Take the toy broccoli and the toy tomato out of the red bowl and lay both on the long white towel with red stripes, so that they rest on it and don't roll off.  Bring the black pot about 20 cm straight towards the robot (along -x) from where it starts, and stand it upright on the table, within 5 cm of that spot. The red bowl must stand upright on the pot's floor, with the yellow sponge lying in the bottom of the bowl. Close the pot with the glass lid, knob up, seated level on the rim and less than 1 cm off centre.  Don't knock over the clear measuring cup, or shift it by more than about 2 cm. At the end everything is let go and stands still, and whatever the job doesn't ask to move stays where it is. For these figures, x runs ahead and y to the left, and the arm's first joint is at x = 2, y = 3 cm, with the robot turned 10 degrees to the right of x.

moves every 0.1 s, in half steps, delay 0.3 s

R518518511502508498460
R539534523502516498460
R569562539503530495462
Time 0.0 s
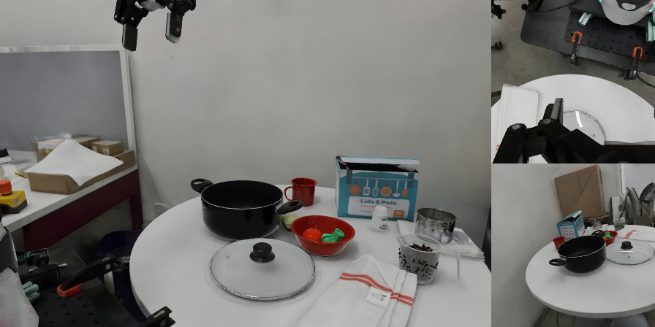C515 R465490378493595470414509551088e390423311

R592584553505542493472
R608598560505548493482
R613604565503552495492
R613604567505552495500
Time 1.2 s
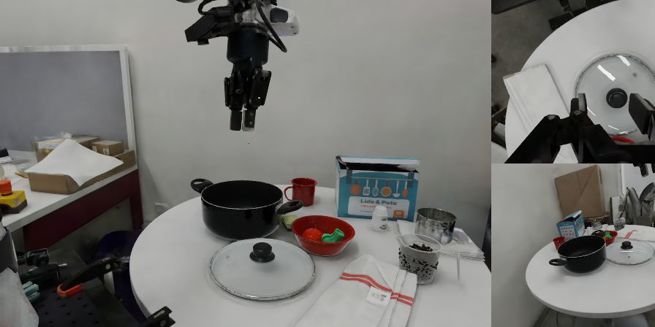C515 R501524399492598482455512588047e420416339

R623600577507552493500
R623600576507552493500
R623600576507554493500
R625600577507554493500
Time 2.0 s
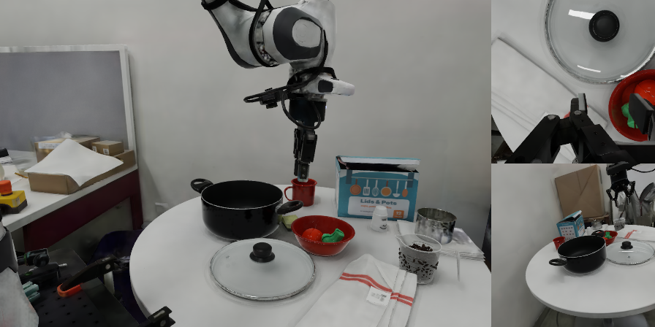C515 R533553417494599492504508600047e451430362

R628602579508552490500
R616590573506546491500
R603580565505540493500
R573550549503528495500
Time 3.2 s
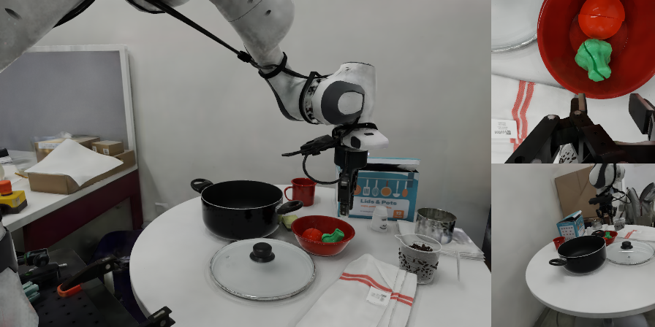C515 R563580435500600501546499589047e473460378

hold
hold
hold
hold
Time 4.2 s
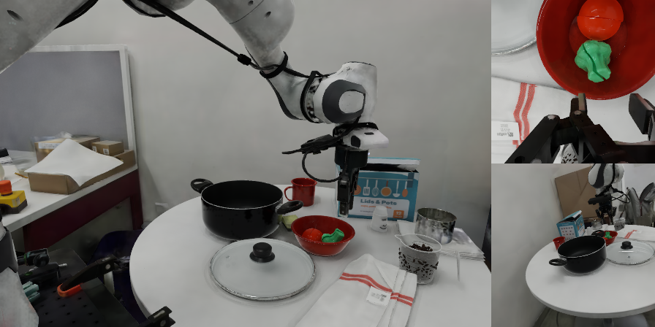C515 R562580436498600498549503587047e473462379

R505554497494502499500
R507542495
R509534494
R510528498
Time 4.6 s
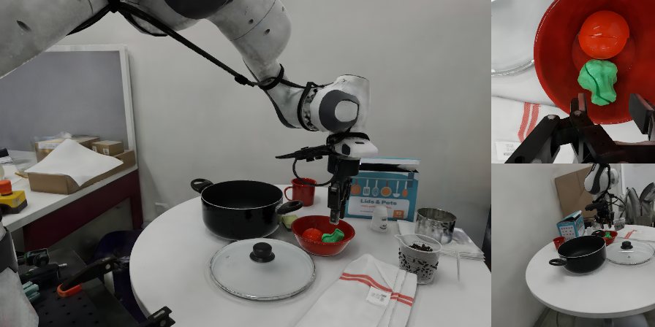C515 R559588438494600493553510584047e473468383

R510524498
R510524498
R510524498
R510524500
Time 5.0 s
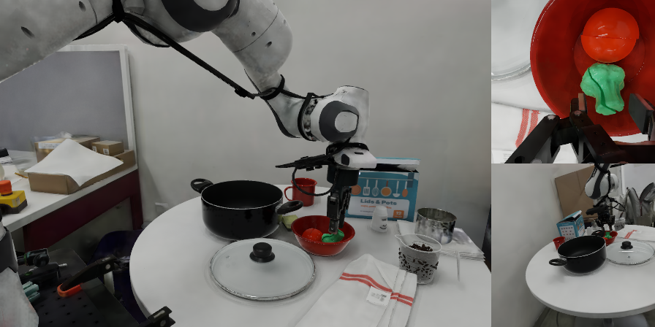C515 R558593437493599491553511584047e474472384

R510524500
R510518500
R511512502
R513508502
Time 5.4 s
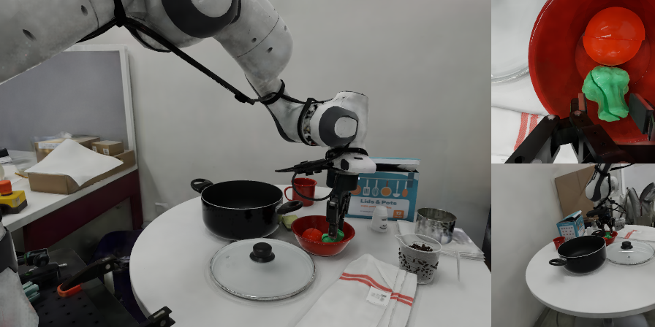C515 R558596437492599491553512584047e475474385

R513504502
R513504502
R511504502
R508504500
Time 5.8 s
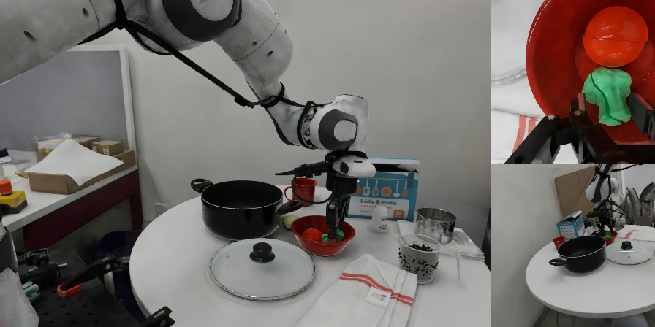C515 R558598437492599490553512584047e475475385

R506504499
R504502497
R501500496
R501498496
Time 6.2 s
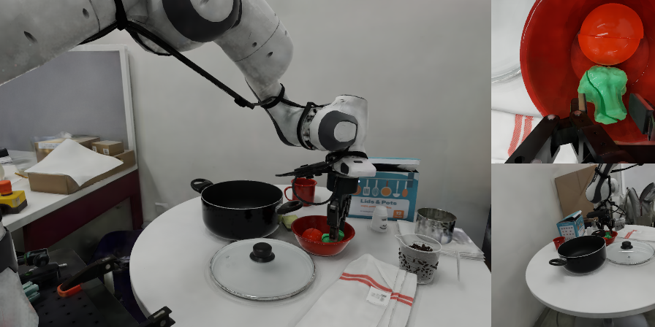C515 R559598437494599491553511584047e475475385

hold
hold
hold
hold
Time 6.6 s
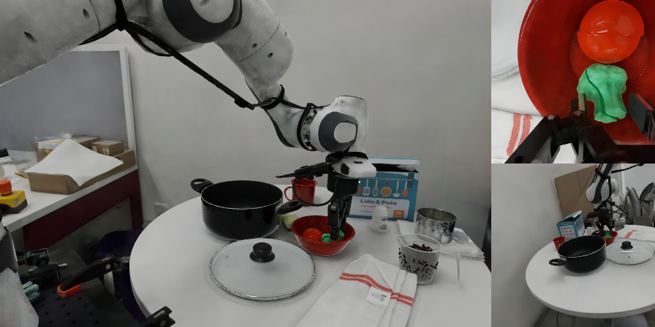C515 R560598437495599491553510584047e475475385

R496498501
R496498501
R496498501
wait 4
R498498498500500502460
R498498498500500500460
R498498498500500500460
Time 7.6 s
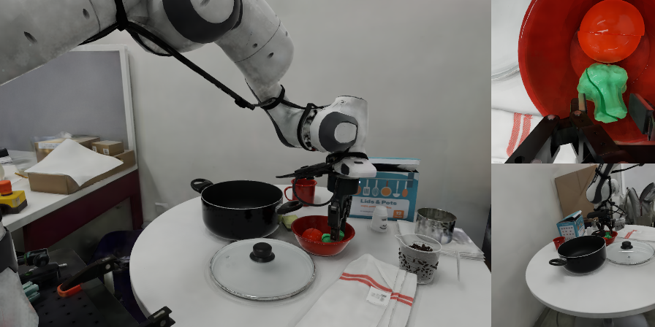C515 R560598437495599491553510584047e475475385

R498498498500500500465
R498498498500500500475
R498498500500500500479
R498498500500500500479
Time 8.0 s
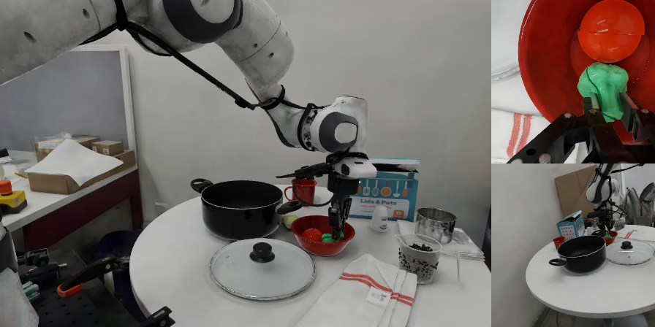C515 R560598437494599491553510584023e475475385

R500498500500500500479
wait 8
R500472500
R500442500
R495400485
R489368467
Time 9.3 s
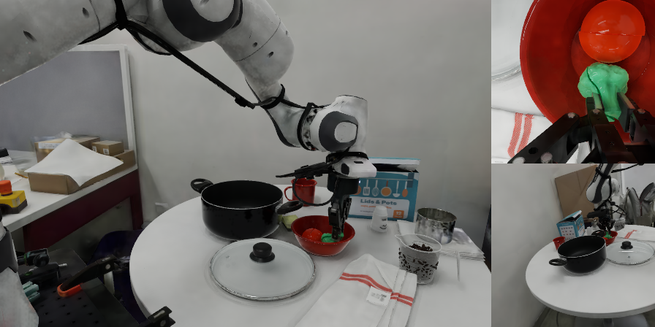C515 R559598437494599491553510584020e475474384

R477386435
R468416412497500505490
R461450396495498505490
R466478413497496505490
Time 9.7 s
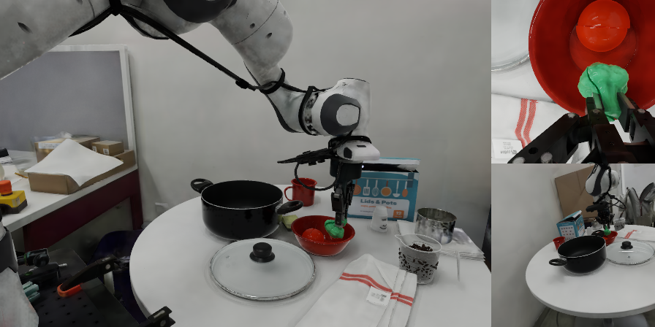C515 R561586436496600493554508584020e474467382

R471492414
R473500414
R475502405
R480498420
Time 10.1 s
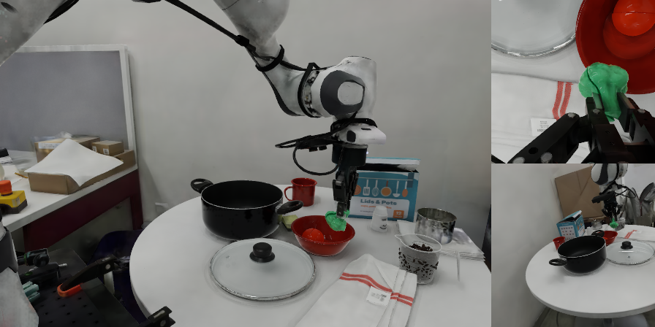C515 R557577424494599491555511583020e470455377

R480496418
R481494416
R480496408
R485494423
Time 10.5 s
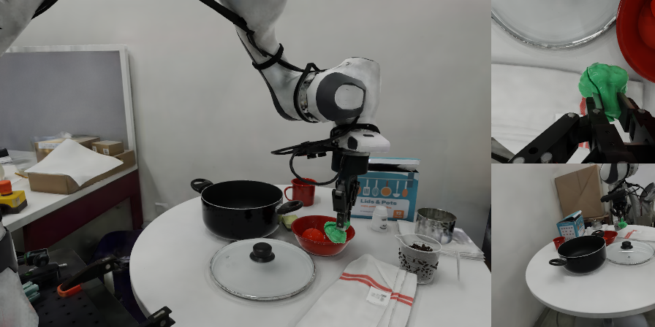C515 R554579412494599491555511583020e468449373

R484494420
R484494418
R482496408
R487496423
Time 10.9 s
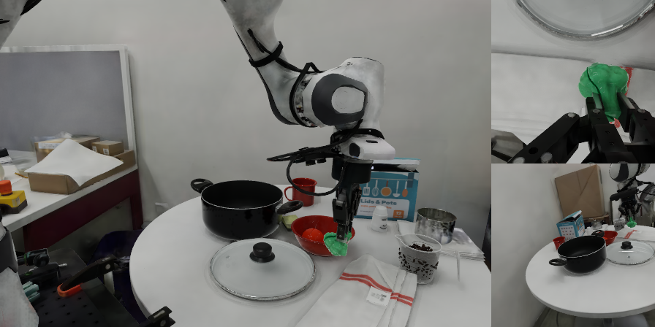C515 R551579400494599491555511583020e467444368

R488494421
R488494419
R486496409
R491494424
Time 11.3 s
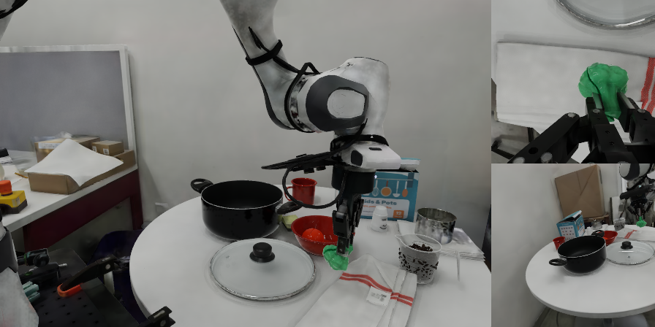C515 R548580388493599491555511583020e465440364

R491504422
R493514422
R492522420
R497536431
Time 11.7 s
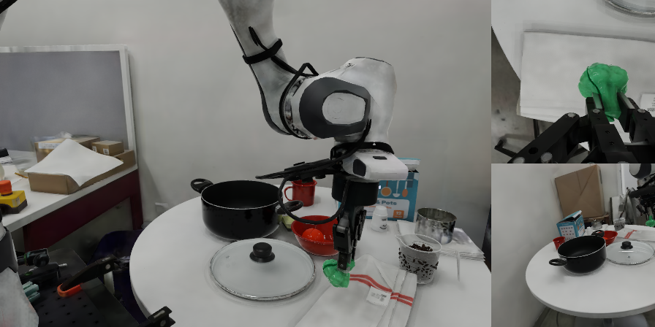C515 R545580376493599491555511583020e464437360

R500542447
R507544464
R512538477
R516540489
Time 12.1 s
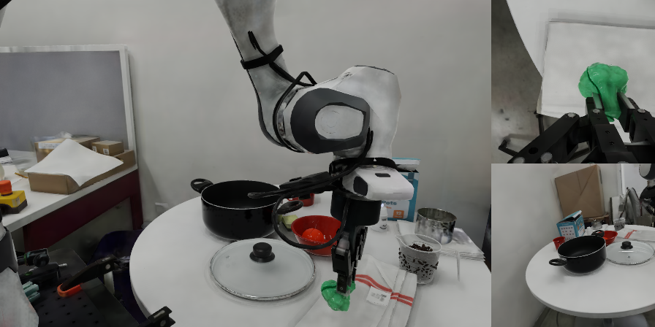C515 R542584366493599491555511583020e465437357

R519538494
R522536496
R522536498
R524534497
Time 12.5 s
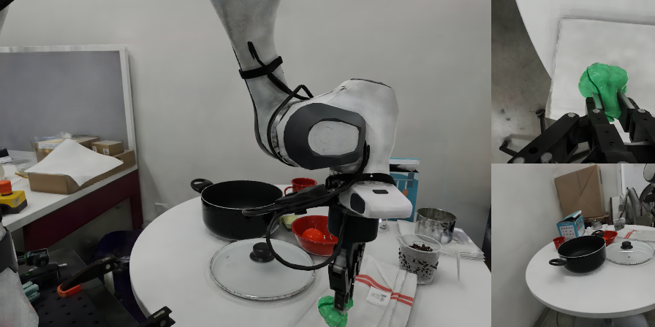C515 R540589362494599490554511583020e466438356

R524532497
R526532499
R526528499
R527522501
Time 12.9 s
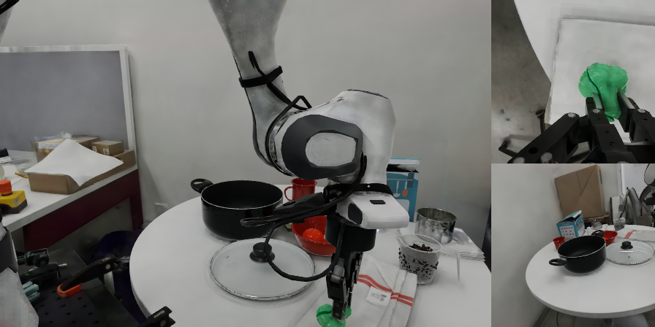C515 R540592361494599490554512584020e468440357

R529518502
R529514502
R529512502
R525512501
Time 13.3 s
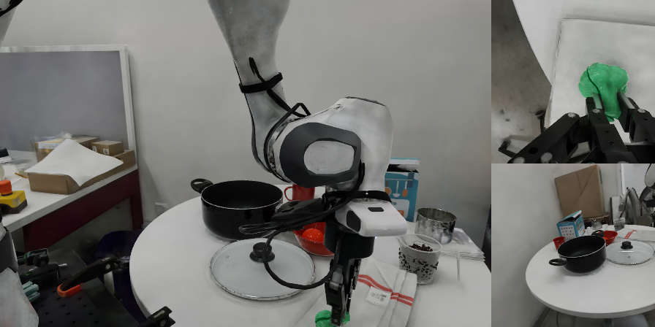C515 R539594361494599490554512584020e469441357

R516510501
R508506500500500500526
R502502502500500500526
R498498502500500500526
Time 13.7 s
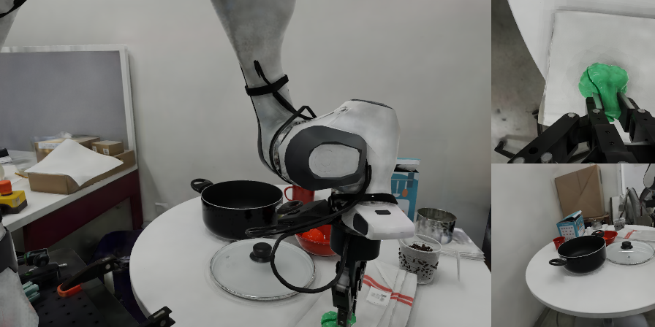C515 R542595361494599491553511584020e471443358

R496496501500500500518
R496496501500500500508
R496496499
R496496499
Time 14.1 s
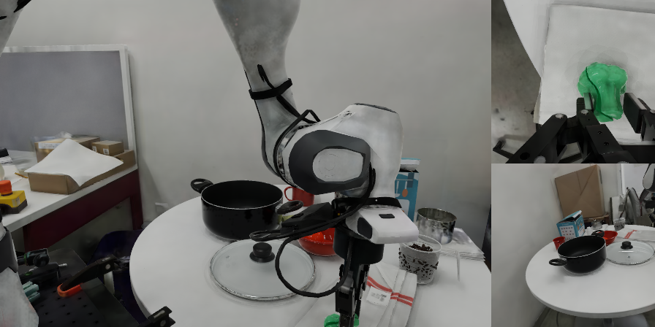C515 R543597361495599491553510584042e472444358

R496496499
R496496499
R496496499
R496496499
R496496499
R496496499
R496496499
R496496499
R498496500
R500496500
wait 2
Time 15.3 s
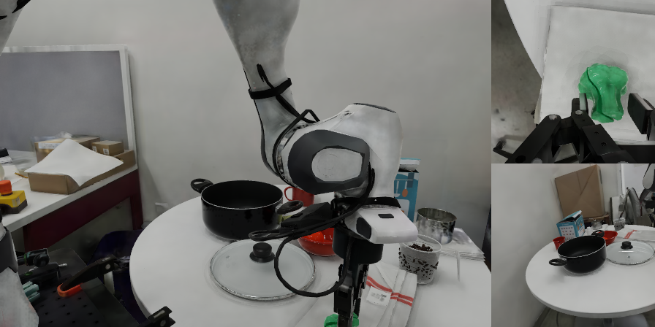C515 R543596361494599491553510584046e471444358

hold
hold
hold
R500474500
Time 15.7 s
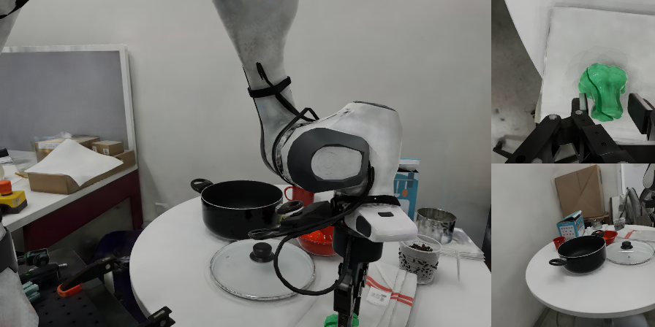C515 R543596361495599491553510584046e471443358

R500448502
R500424533500500502525
R498408564503500504525
R500428602505500505523
R503458628505502507513
R508488643507504507500
R513508650507506507500
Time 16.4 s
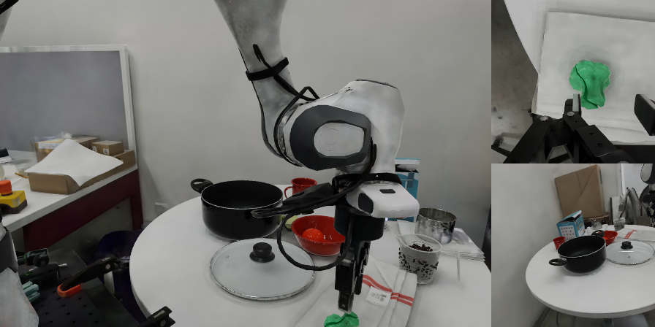C515 R544587366495600493552509585062e467439358

R517520649505506507500
R524526650505506507500
R526530650506506509500
R528530651506508509500
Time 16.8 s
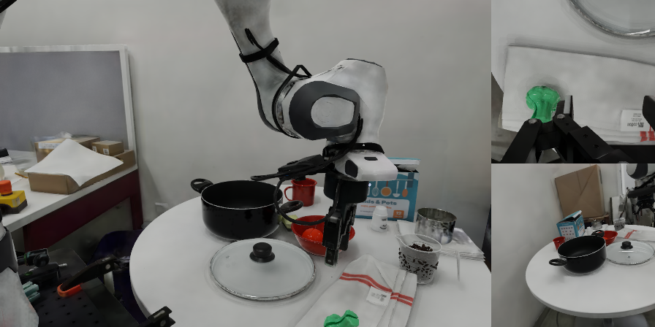C515 R543581387494600498551505586071e464438361

R530530653506508509500
R530530653505508507500
R531530655505506507500
R529532655505506507500
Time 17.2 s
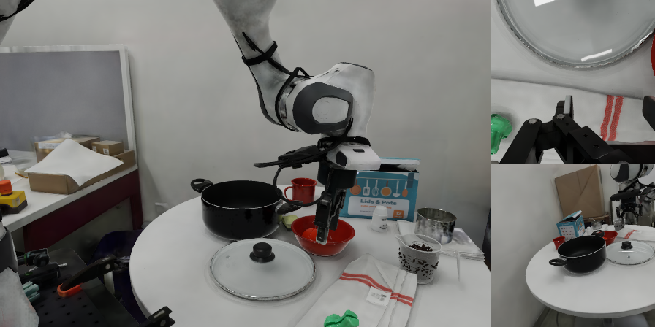C515 R544582409491600502551503586071e466443368

R527532637505506507500
R526530619504506507500
R523528577501508506500
R521526545501508506500
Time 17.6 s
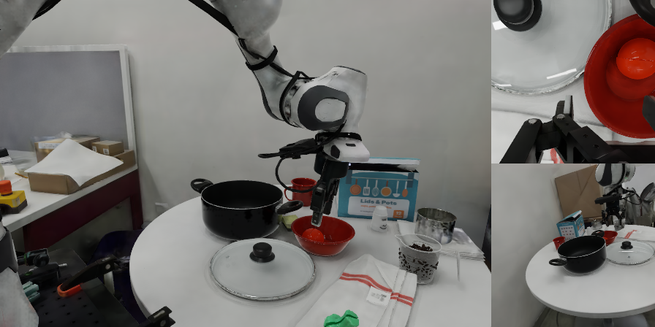C515 R546582431489599506551500586071e469451375

R516522521499508504500
R512520510499506504500
R509516506499506504500
R507516505499506504500
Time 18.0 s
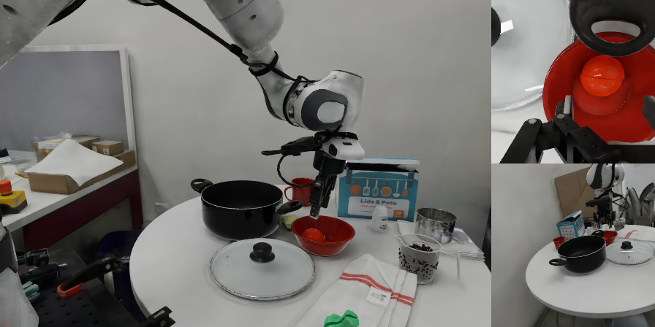C515 R548584442488599508551499586071e471458379

R507514505499506504500
R507510503
R505506503
hold
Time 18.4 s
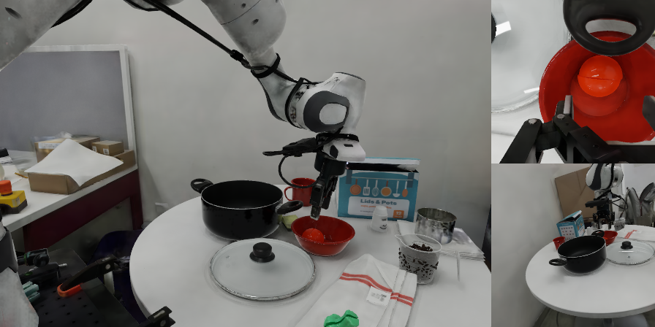C515 R548585443487599508552500585071e471459380

hold
R496496501
R496496499
R498496498
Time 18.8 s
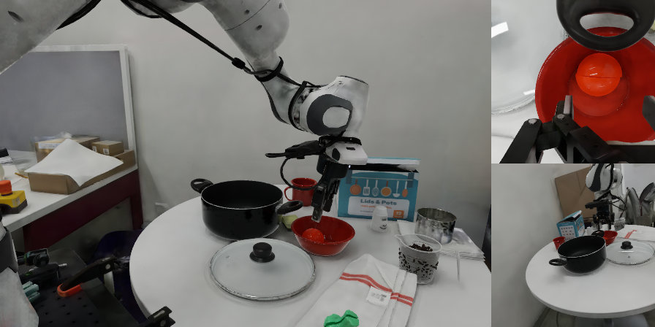C515 R550587443486599508554501584071e473462380

R497498496
R497498496
R497498496
R497498496
R498498498
R498498498
R498498498
R497498496
R497498496
R497498496
R498498498
R494522501
R491546504
R489564506
R494574511
R501574514
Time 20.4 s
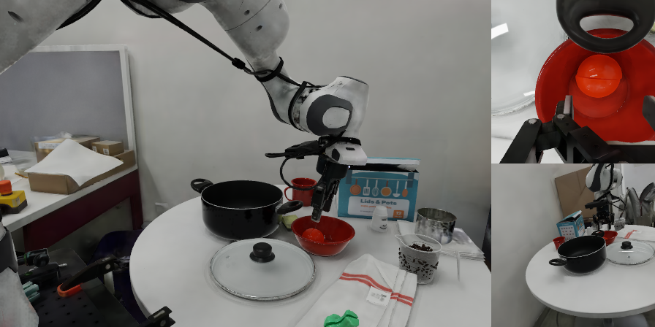C515 R549587443486599508554501584071e473462380

R507564515
R511554514503500493500
R513544516503500493500
R516538517503500493500
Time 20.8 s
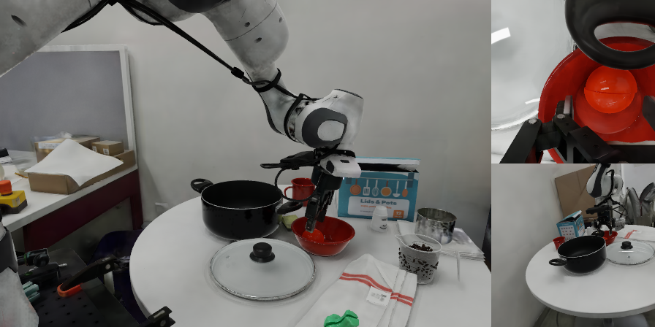C515 R545595443484598507554503584071e474465381

R514536518
R514536518
R514536518
R516536517
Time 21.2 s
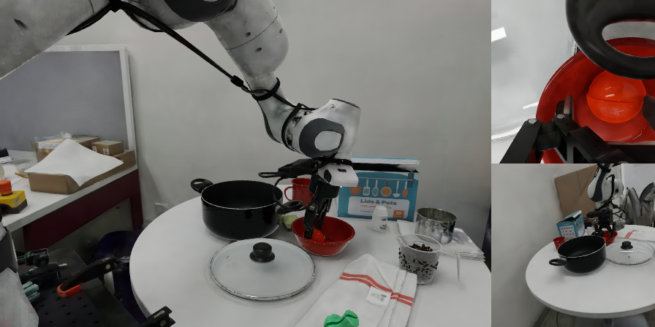C515 R545600443484599507554502584071e474467382

R516532517
R516530517
R518524517
R518522517
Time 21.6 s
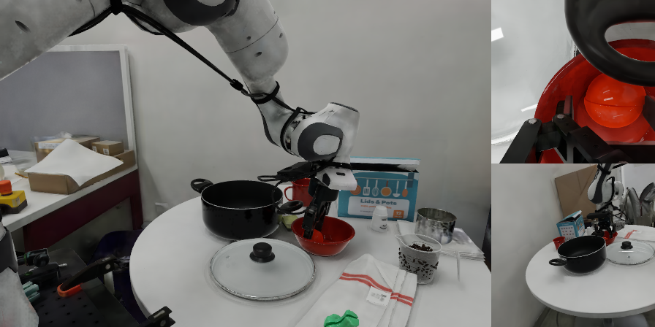C515 R544602443485599508554502584071e475468382

R517520515
R517520515
R515518513
R510514510
